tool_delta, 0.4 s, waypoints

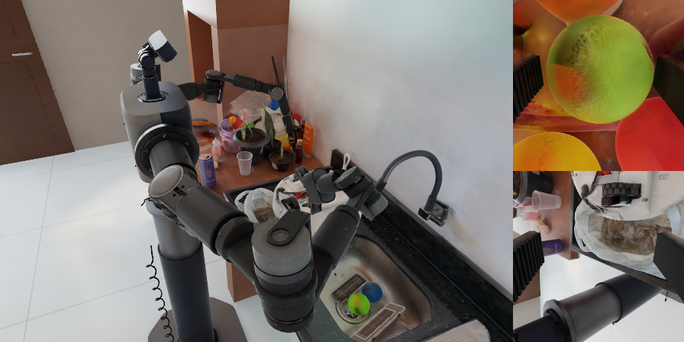R 136 634 810, -18 68 71, 34 72 -60, 73. L 212 896 1518, 30 95 -11, -19 -5 -98, 73. Camera 902, 0 56 83, 100 0 0

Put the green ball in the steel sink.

R500500500500500500502 L499501505499499500495
